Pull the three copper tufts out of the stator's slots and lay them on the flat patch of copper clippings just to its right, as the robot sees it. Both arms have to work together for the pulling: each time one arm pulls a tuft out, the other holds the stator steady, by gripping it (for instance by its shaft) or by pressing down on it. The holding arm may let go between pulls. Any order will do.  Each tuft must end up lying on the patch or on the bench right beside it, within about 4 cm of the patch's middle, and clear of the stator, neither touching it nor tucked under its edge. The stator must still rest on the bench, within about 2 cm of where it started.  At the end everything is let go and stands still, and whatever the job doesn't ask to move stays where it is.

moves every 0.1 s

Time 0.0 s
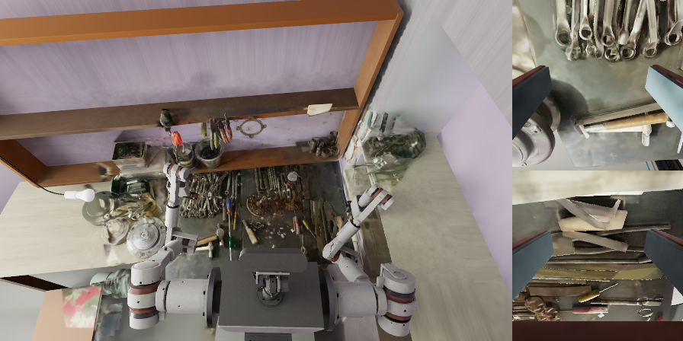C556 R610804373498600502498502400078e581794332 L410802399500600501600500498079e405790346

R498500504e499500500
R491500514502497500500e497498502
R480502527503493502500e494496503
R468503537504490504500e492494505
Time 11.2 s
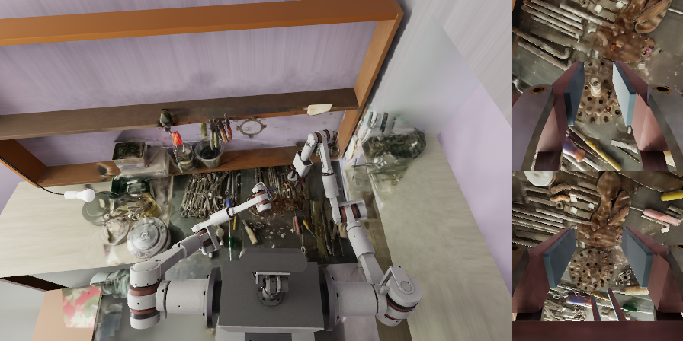C556 R546784418488599499534503406043e587761362 L513797407515590540550527418027e437779354

L468467485504497491500
L470472487504497492500
L484485492502499496500
L497497498
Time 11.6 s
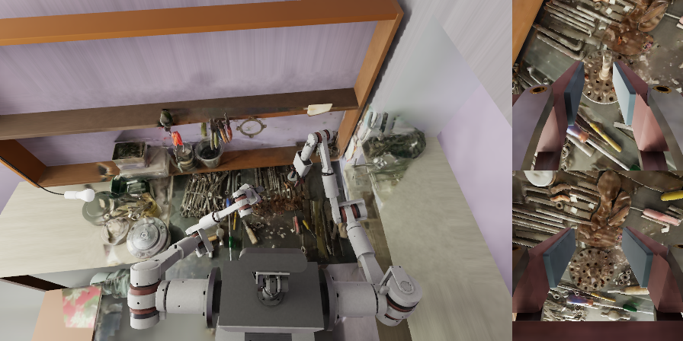C556 R546784418488599499534503406043e587761362 L502785401523586545556526421027e428784353

hold
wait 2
L497518500500499500500e489509493
L490560496e462528476
L483591484e442539461
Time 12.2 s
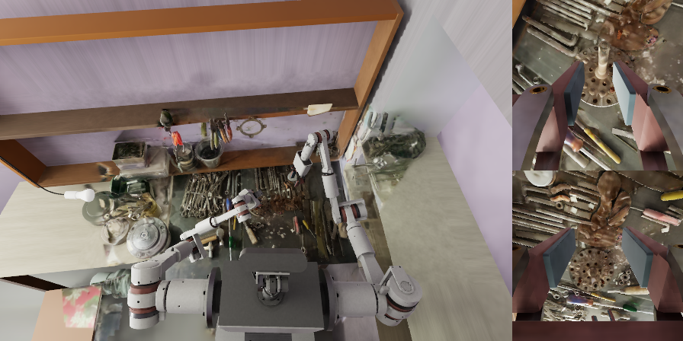C556 R546784418488599499534503406043e587761362 L500801401524586546557526422027e420789348

L483579478e452530465
L490537487e479512484
L497508497
hold
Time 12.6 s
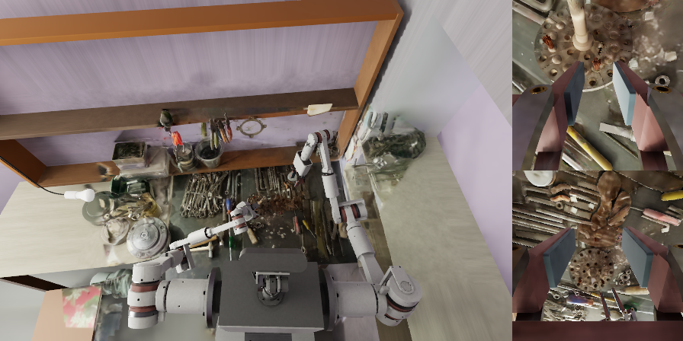C556 R546784418488599499534503406043e587761362 L496816396523587544556526421027e409796340

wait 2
R488509497500499505500e498510494
R461528491498497517500e492530481
R435543482496496529500e485548465
R428543477495499534500e482554455
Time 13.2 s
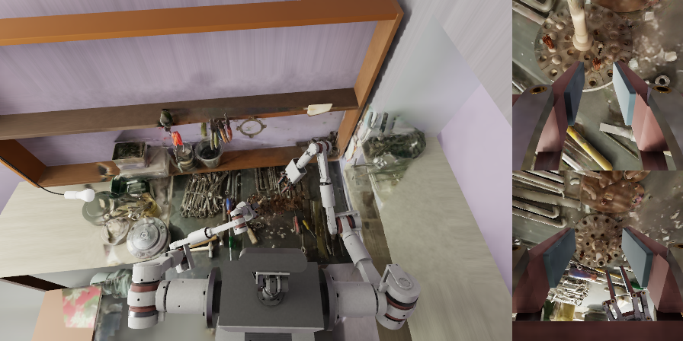C556 R530794416464593497535510407043e584772355 L496816396523587544556526421027e409796340

R438533477495503531500e483549453
R463521484496504520500e489531467
R487510491497501508500e495512486
R498502498
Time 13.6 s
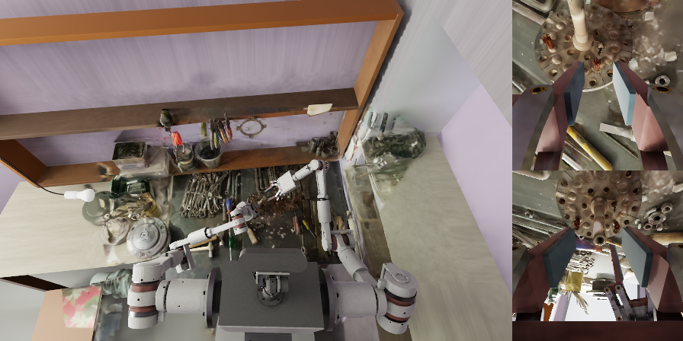C556 R512804410437577494528516405043e579786341 L496816396523587544556526421027e409796340

hold
hold
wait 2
R498504499500500500495 L501503501
R495509498500500500495 L502507502
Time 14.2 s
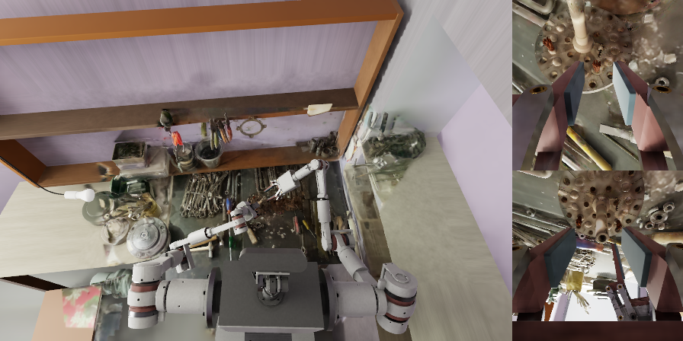C556 R512804410436577495528517405042e578786341 L497816396523586545556526421027e409796340

R494510497500500500492 L501509503e515513483
R493510497500500499495 L501509503e520516478
R493510498500500499492e506505498 L504509502
R493509498500500500494e509505498 L503509503
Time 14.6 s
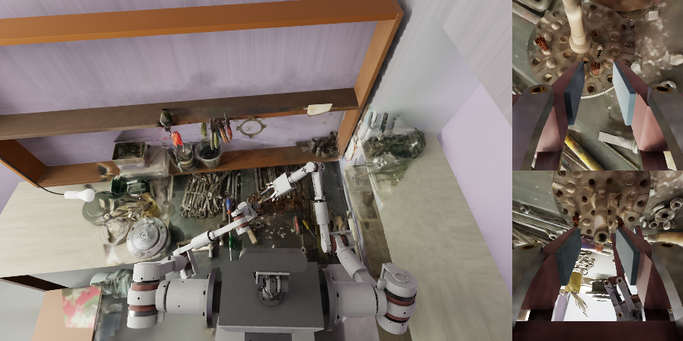C556 R507807409437577495528518406031e578787340 L498820398523586545557525422027e414801333

R495510498500500500492 L502509504e513509486
R494510498500500500495 L501508503e517511482
R496506499500500500473 L502506500499500500473
R499502499500500500475 L501502500499500500473
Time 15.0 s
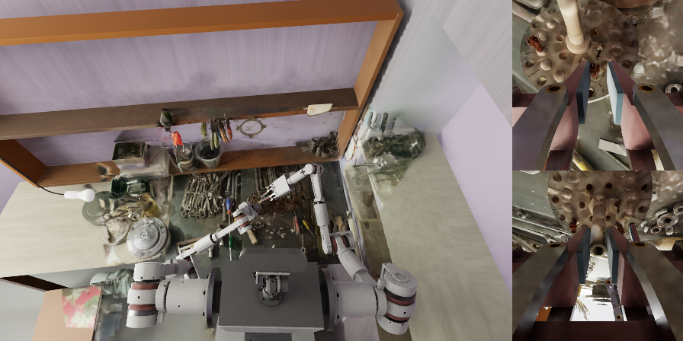C556 R507811409437577495528517405014e579789339 L498823399523587545557526422011e417803329

R500500500500500500487 L501500500500500500484
R500500501500500500487 L501500500500500500493
R500500501500500500487 L500500500500500500493
L500499500500500500493
